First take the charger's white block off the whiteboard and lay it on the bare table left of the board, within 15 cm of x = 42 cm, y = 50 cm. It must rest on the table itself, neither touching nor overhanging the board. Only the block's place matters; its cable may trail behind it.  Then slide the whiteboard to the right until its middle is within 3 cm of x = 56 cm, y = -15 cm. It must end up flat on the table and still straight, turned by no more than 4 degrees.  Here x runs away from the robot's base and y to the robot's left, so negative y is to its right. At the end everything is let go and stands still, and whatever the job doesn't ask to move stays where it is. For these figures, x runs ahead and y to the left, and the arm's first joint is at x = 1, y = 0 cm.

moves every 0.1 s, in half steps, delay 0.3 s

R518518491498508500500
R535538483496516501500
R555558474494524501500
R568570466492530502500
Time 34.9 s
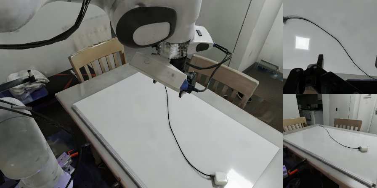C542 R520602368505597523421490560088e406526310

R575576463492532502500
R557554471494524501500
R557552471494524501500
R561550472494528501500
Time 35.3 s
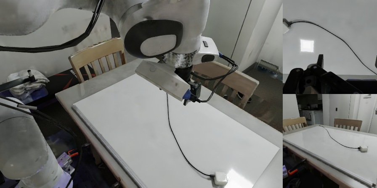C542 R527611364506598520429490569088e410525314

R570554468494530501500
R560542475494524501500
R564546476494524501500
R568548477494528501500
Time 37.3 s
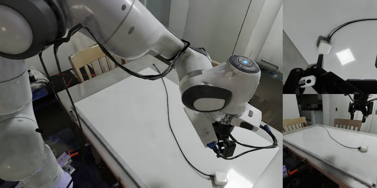C542 R562651346505600505480497598088e452533340

R568570477497532503500
R557554481499524502500
R554558484499522502500
R548556488499522502500
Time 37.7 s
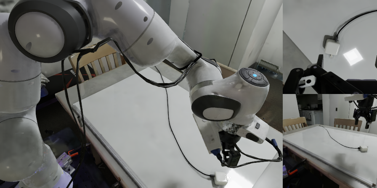C542 R568660343503600502493498600088e461539345

R543554491499522502500
R536540495500518500500
R532536498502514500500
R529530501502514500500
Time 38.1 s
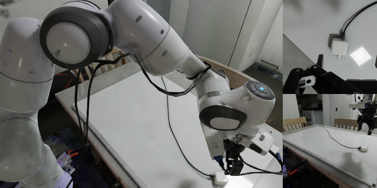C542 R573669341501600500502500600088e468545348

R525526500502512500500
R523524500502512500500
R521520503502510500500
R521518503504508499500
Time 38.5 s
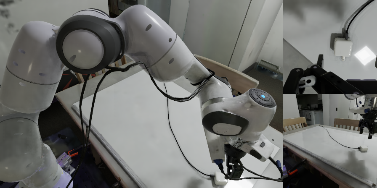C542 R575674340499600499508501600088e472549349

R519518503503506497500
R519520501503506497500
R517516502
R517510504
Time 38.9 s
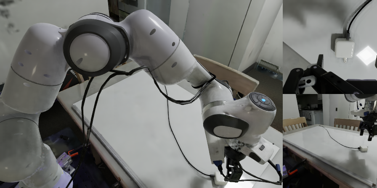C542 R575677340499600499510502599088e474551350

R517504504
R517500504
R516500504
R516500504
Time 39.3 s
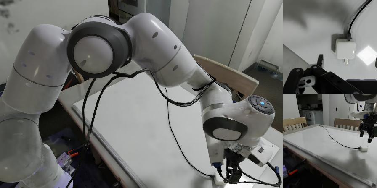C542 R576679339499600498511502599088e475552350

R513500503
R509500502
R504502501
hold
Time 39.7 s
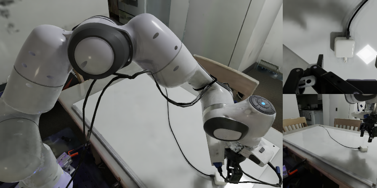C542 R577679340500600500512500599088e475553350

hold
hold
hold
hold
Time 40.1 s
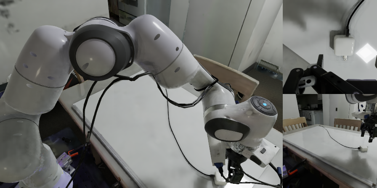C542 R578680340500600500513500599088e476553350

R500520500
R500542500500496500500
R500566500
R500584500500494500500
R502582500500494500500
R504572499500492500500
R506550499500492500500
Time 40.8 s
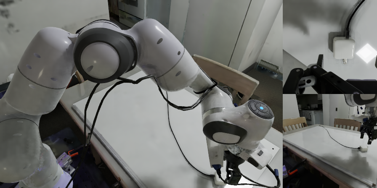C542 R577686341500600500514500599088e478556350

R508534498500492500500
R508516498502492500460
R506504499502492500460
R506498499502492500460
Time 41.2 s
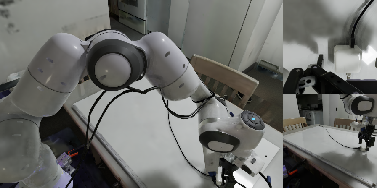C542 R577697341500600499513501599088e482561351

R504496499502494500460
R502498500502494500460
R500500498502494500460
R498500499500494500460
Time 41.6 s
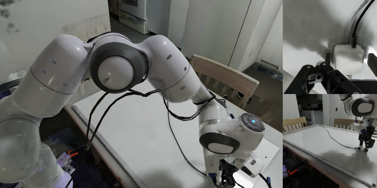C542 R578697341500600499513501599057e483563351

R498500499500496500460
R498500499500496500460
R498500499500498500460
hold
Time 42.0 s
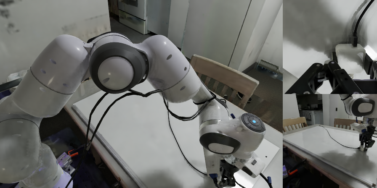C542 R578697341500600500511500599045e483563351

hold
hold
hold
R494472500
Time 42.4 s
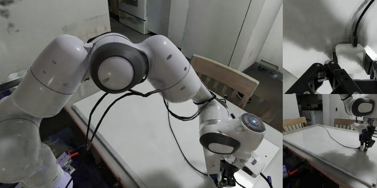C542 R578697341500600500510500599045e482562351

R491442498
R478396495
R461356493
R453376495
R452410500
R457452501498500507490
R465482499496500507490
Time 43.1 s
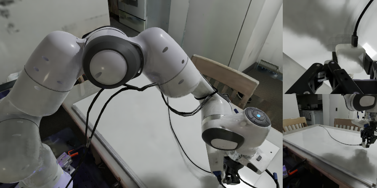C542 R579684340502600501510499600045e479557350

R472494497495502505490
R481492499495502503490
R490488501
R496486501
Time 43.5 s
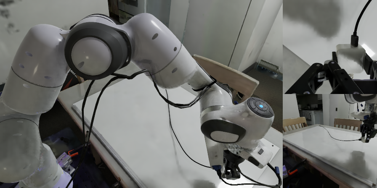C542 R575680340501600501509499600045e474551349

R500488500
R501494498
hold
R502504500
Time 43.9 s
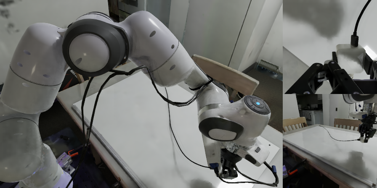C542 R573678340500600499510501600045e473550350

R502504501
R502504501
R504504501
R504504501
R504504501
R504504501
R504504501
R504504501
R504504501
R504504499
R504502499
R504502499
R506500499
R506500499
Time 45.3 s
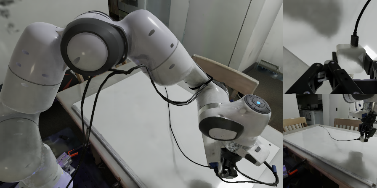C542 R573678340500600499510501599045e473550349

R506500499
hold
hold
R476490510500490500490
R451478519500482500490
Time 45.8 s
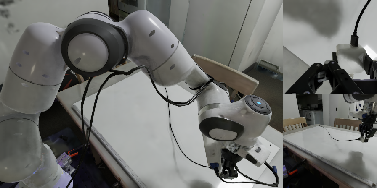C542 R574678340500600500510500599045e473550349

R424466525502472500490
R403454531502466500490
R389446534504464499490
R404452528504470499490
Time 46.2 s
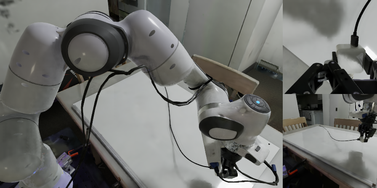C542 R571678341499600498505502600045e471548349

R402454529506470499490
R400456527503468497490
R392458529503464497490
R407464525503470497490
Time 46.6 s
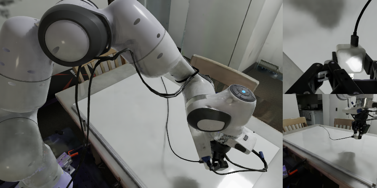C542 R561672345498600498491501600045e463541347

R404464530505470497490
R403464533505468497490
R394464537504464499490
R409470531506472499490
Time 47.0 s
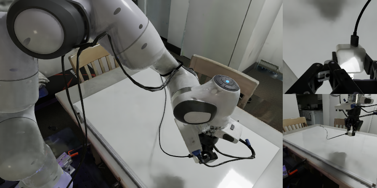C542 R551668350499600498478502598045e454535344

R408470536506470499490
R405470538506468499490
R398470544506464499490
R411476539506470499490
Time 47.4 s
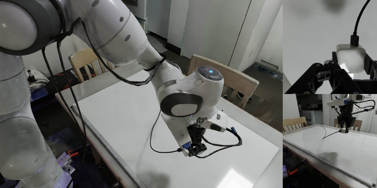C542 R540664354499600498465502594045e446530340

R410476543506470499490
R406478546506468499490
R400478552506464499490
R414482542506470500490
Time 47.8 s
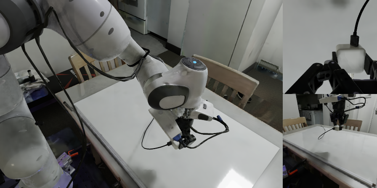C542 R531660360499600497453502588045e438527336

R412482545506470500490
R411482547504468501490
R402484554505464503490
R414486542505470503490
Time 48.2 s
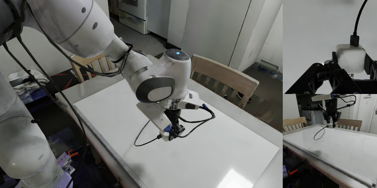C542 R522658367501600498442502581045e431525332

R412488545505468503490
R413488547503466503490
R405488555503464503490
R418492543503470503490
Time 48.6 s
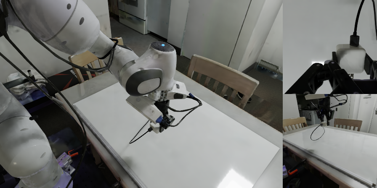C542 R513655375501600499432502573045e426524329

R419492545503468503490
R419494547503466503490
R413494555501464504490
R424496544501470504490
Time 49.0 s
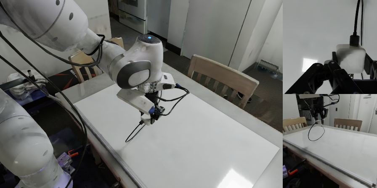C542 R504654384501600499422502563045e422524327

R423498546503470503490
R424500550503468503490
R418500558503464505490
R429502547503470505490
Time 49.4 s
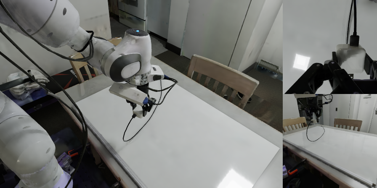C542 R496653393502600499414502552045e420524327

R428502551503470505490
R427502555504468507490
R422502565504466507490
R435502553502472508490
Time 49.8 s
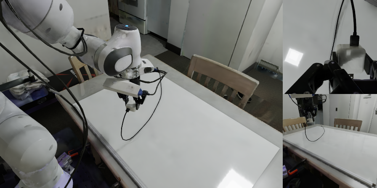C542 R488653401503600498408503539045e419524327

R436504557501472506490
R437506561501470506490
R431508571500466508490
R442508558500472508490
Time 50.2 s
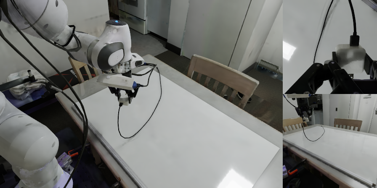C542 R479652410503600499404503526045e419524329

R441510560500470508490
R439510563500468506490
R433508570500466506490
R442508558500472506490
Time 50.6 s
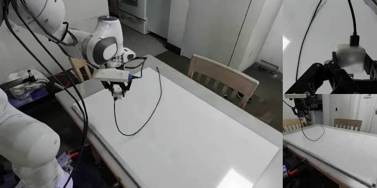C542 R472652419503600500401503513045e420524332

R441508560500472508490
R441510562498470509490
R435510570498466509490
R444510555498472507490
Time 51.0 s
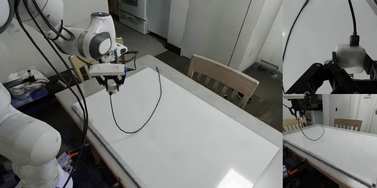C542 R464652428503600500400503499045e420524337

R442512558498472507490
R441514560498470507490
R435514570498466507490
R446514555498472507490
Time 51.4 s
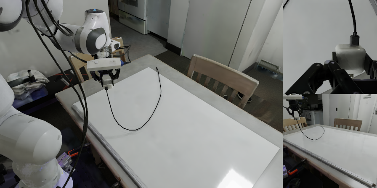C542 R457653438503600501401503486045e421525343

R444518557498472507490
R443520562498468507490
R439522569498466507490
R448518556498472507490
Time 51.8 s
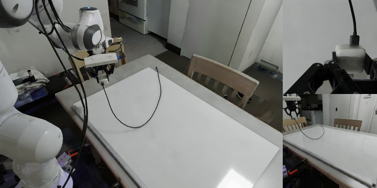C542 R450654447503600501404503473045e422526349

R449524558495480505490
R447528561495486505490
R443532568497490505490
R454530555497492503490
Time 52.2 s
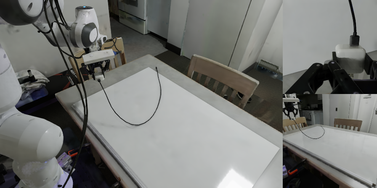C542 R443656457502600501408502462045e423529357

R454536557497496503490
R455544561
R453550568
R462542553
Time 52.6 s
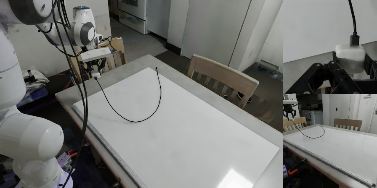C542 R436660466500600501410501457045e423532365

R466552554
R470562555
R470570559
R473560550
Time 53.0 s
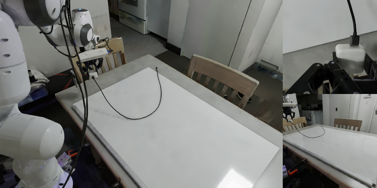C542 R431665474499600501410500457045e424537373

R473568550
R476572551
R475580556
R479566547
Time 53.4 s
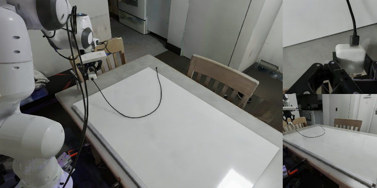C542 R428674481499600499409499458045e424544382

R482568542
R485564537
R486560534
R488548528
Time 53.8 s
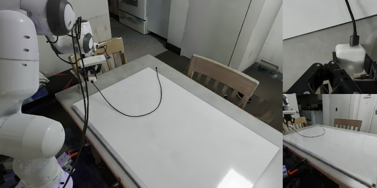C542 R425684487499600499409498458045e424551389

R489544523
R492538518
R494534516
R495530512
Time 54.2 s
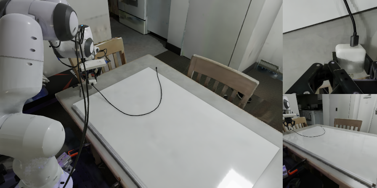C542 R423691491498600499409498458045e424557394

R497526511
R496524509
R498524507
R497526505
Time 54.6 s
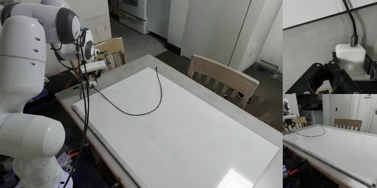C542 R423695492498600499409498458045e425560397

R497520503
R499516502
R499510502
R499506502
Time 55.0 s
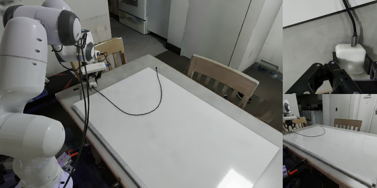C542 R422698493498600499409498458045e425562398

R499504502
R498504500
R496504501
R498504499
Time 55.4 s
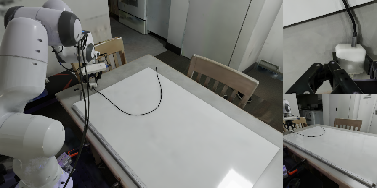C542 R423698493498600499409498458045e424563398

hold
hold
R503502495
R503502495
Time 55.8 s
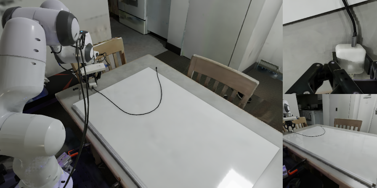C542 R422699494500600500410500457045e423563398

R501502496
R501502496
R501502496498500500530
R501502496498500500530
R501502496498500500530
R499500496500500500522
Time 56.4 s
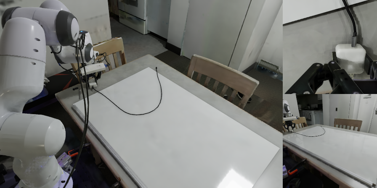C542 R422699494500600500410500457045e423563399

R498498499500500500513
R498496500500500500505
R498496500
R498494500
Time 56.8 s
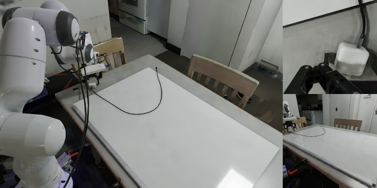C542 R422700493500600500410500457075e423563399

R498496500
R498496500
R498496500
R498496500
R498496500
R498474500
R498452500
R515428502500498500500
R531412500498496500500
R558430502496488501460
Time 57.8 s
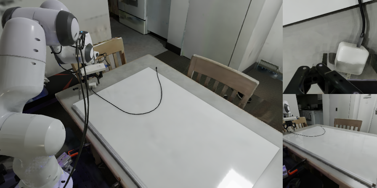C542 R422698494500600501410501457075e423562398

R580456505496480501460
R576484506497478503460
R580502513495476503460
R581510519495474503460
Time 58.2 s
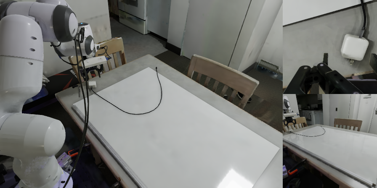C542 R428686496502600501410502455063e424558395

R567512522497476503460
R566526527497474505466
R560536526497474505475
R556542527497476505485
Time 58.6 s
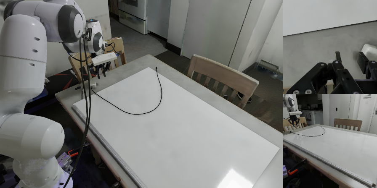C542 R441685497502600501415502448025e429559395

R541538523497480503494
R526542520497484503500
R513542517497486503500
R506542515497488505500
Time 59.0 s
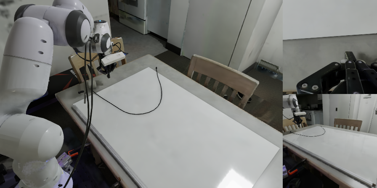C542 R450688499502600501420502440000e433562396

R505540513497488505500
R507536513499490504500
R507534511499492504500
R505532511499492504500
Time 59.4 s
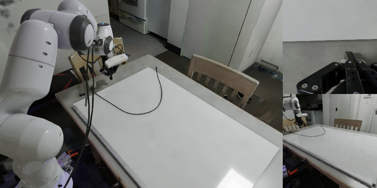C542 R452692500501600500422501438000e435566398

R503532512501492504500
R503530512501492504500
R503524514500494502500
R503520514500494502500
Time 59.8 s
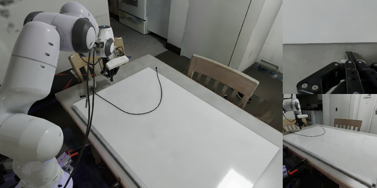C542 R452695499501600499422500437000e435568399

R503516514503494503500
R503514514503494503500
R503514512503494503500
R503514512501494504500
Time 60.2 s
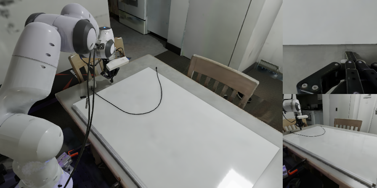C542 R452696499501600499423500437000e436569400

R502514510
R501510510
R500506506
R497502503
